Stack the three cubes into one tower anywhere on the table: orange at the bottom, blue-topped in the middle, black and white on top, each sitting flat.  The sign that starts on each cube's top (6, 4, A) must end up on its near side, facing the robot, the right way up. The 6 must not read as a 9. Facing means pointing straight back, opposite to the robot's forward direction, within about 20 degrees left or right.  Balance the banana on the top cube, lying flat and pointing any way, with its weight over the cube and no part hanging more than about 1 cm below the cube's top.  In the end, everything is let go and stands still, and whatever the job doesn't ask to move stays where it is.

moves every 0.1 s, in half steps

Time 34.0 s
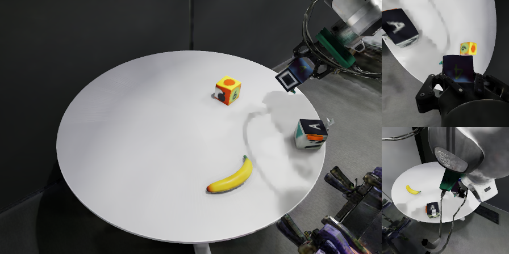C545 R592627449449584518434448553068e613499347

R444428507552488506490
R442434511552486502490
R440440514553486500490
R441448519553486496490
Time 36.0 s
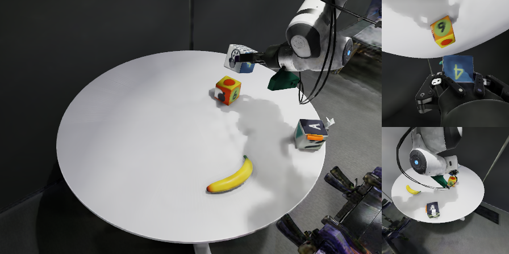C545 R545620458439544566421472446068e597503345

R456554548547468475490
R464558545543470478490
R467556542538474480490
R475546539529480485490
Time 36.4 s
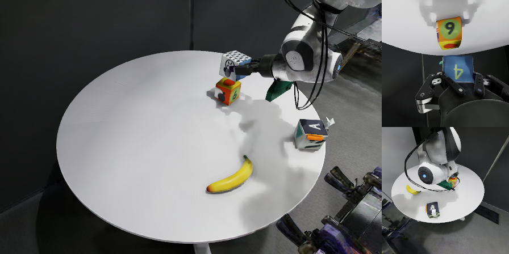C545 R541628460434539564427490432068e593511348

R479538536522486490490
R480530533517488492490e461554508
R481524531513490495490e459550503
R482516529512492497490
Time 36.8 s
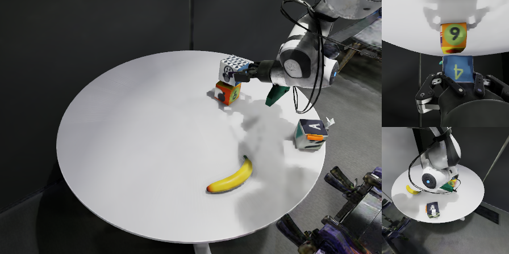C545 R541633461433539563430497428068e591516350

R481514527509496500490
R483514527506496501490
R486514526506498501490
R487514527506498501490e469540501
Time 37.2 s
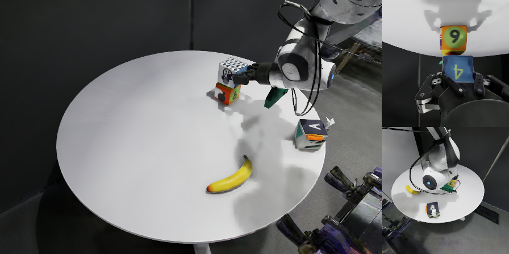C545 R540635461433539563431498428068e589518350

R487516527508498502490e467542500
R484512526506496501490
R482508525505496503490
R482500525505496503490
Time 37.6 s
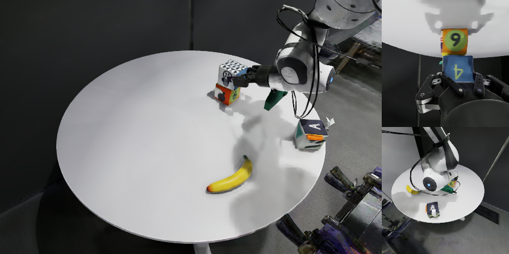C545 R540638461433539564431499428068e586520350

R484496526505498504490
R486496526505498504490
R485496524
R486500520
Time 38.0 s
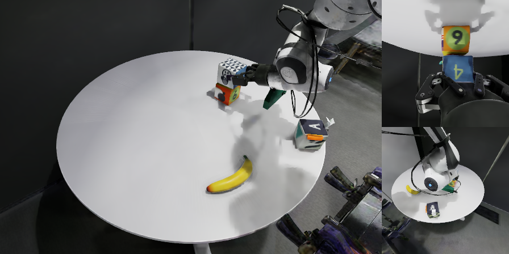C545 R539637463433537564431500428068e586521350

R490502513
R494504508
R498502504
hold
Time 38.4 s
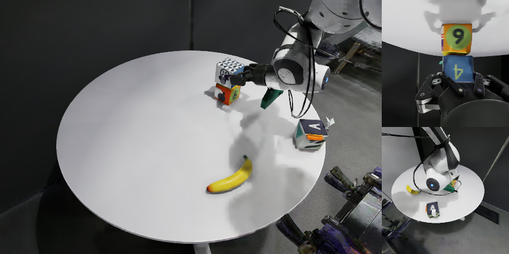C545 R538638464432536564432500427068e584523350

R504496500
R503496499
R503496499
R501496498
R501496498
R501496498
R501496498
R501496498
R501496498
R501496498
R501496498
R501496498
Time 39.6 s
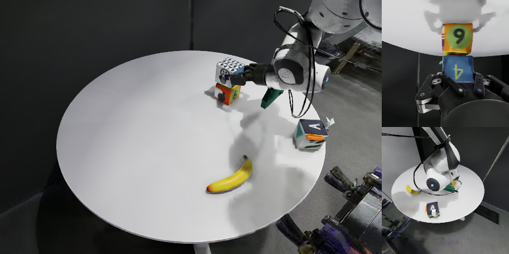C545 R538637464432536564432500427068e584523350

R502498496
R502498496
R502500496
R502500496
R503506499
R502510501
R501512503
R499516502
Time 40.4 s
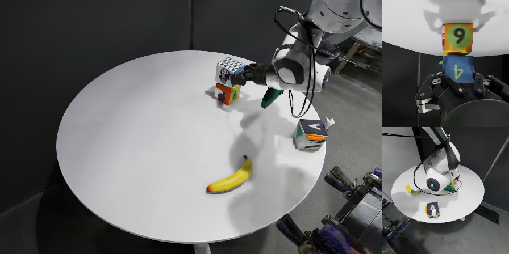C545 R538637465432536564431499427068e585523350

R499516502
R499518502
R499518502501500498516e486518498
R499518502501498498516e484520497
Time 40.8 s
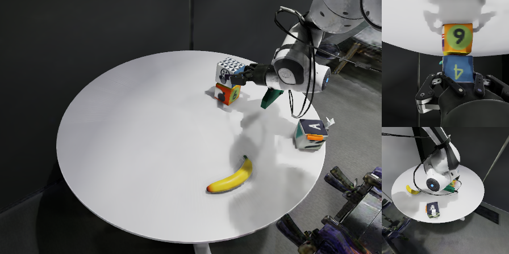C545 R538638465432536564431499428071e585523350

R498518504501498498516
R497516503501498498510
R505514494
R511510485
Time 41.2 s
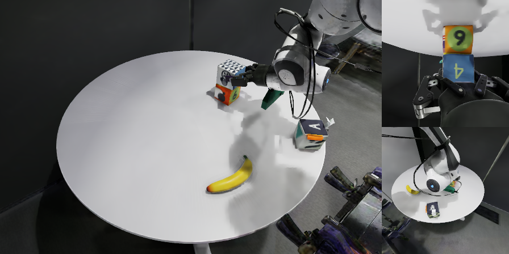C545 R539639464432536564431499427084e584524350

R526502472
R539496463
R555484448498498495500
R566472438497496492500
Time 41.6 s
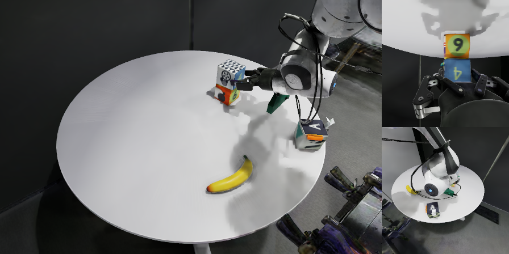C545 R545640460432537564431499428084e584522349

R554468441498494490500e501436470
R550462439491486481500e500430462
R549462437483478470500
R549460437477474463500
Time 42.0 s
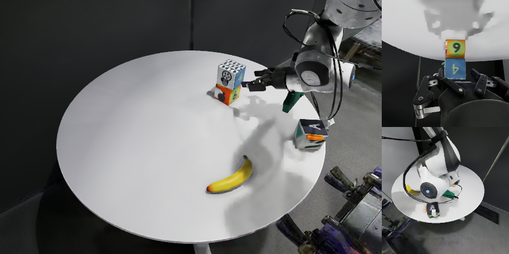C545 R553637454432546557436501423084e584515346

R558460441474474457500
R562460443474476455500
R563462441474476455500
R563468439475478453500
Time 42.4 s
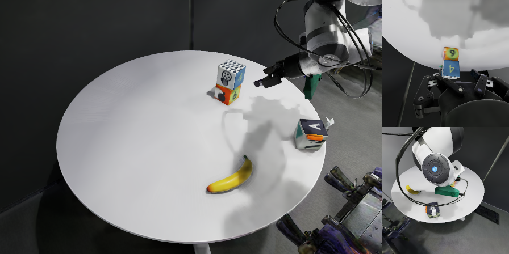C545 R561633447437566541448503415084e585506341

R564472437475478453500
R565476435476478452500
R563476434478480452500
R564480433479480451500
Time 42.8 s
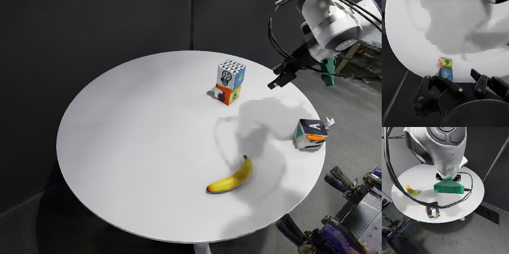C545 R570630438450583524459502409084e584501335

R564482433481480451500
R563486430481480451500
R563490430481482451500
R561496429481482450500
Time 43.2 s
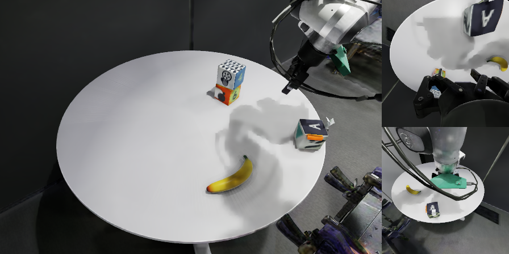C545 R579630428470595510469500405084e581497330

R559500430481482450500
R557506429481484450500e474492461
R557512429481484451500e469502466
R558522432481486451500
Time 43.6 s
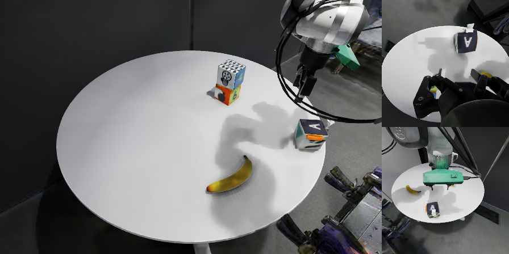C545 R587631417493600498477496403084e577497324

R558528436480486449500
R555538444480486449500
R549542456482488452500
R542538471485490460500
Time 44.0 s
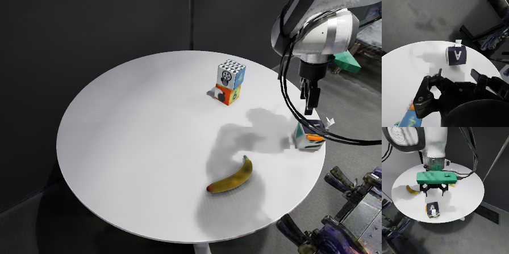C545 R593637407515598488482491402084e570501321

R536534484489492466500
R528526496490494473500
R522520504492494479500
R516514509493496481500
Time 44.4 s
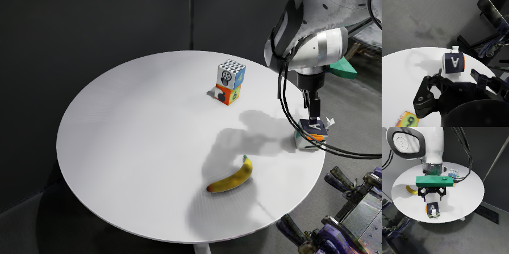C545 R597642404526595484483488402084e565508320

R510508511495496487500
R508508512496496489500e496516514
R506510511497496492500
R504514511497498492500
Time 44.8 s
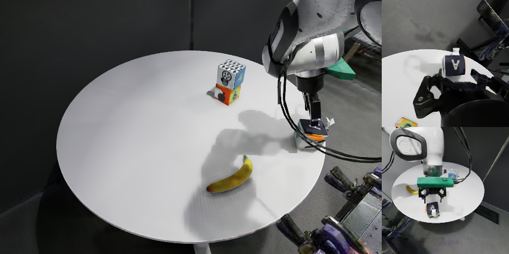C545 R599643403530594483484487402084e563510321

R502516510498498495500
R502514514
R501510516
R499506517
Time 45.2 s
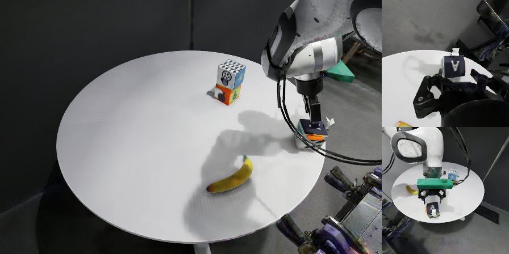C545 R599645403531593482483487402084e562511321

R498502519
R496502518
R497502516
R499502511
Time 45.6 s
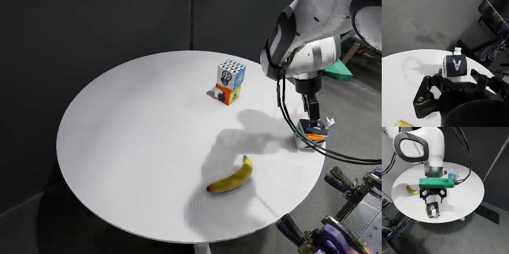C545 R599645404532593482484487402084e563512322

R500502504
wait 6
R503504499
R503510497500502500500
R504518495
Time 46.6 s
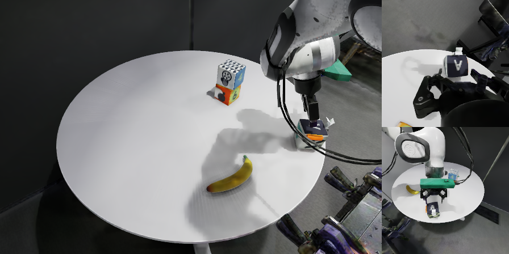C545 R599646405532593482484487402084e563512323

R505522494500504500500
R503518497
R503518497
R501516498
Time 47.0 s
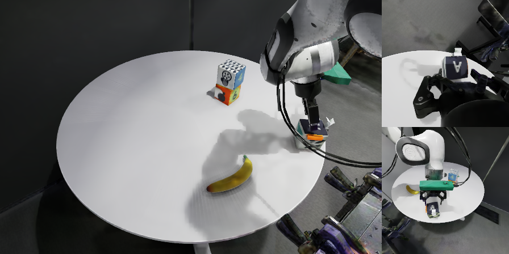C545 R600648403533592481483486403084e563513324

R499514497
R498514495
R497510492505502504500
R497508492505502504500
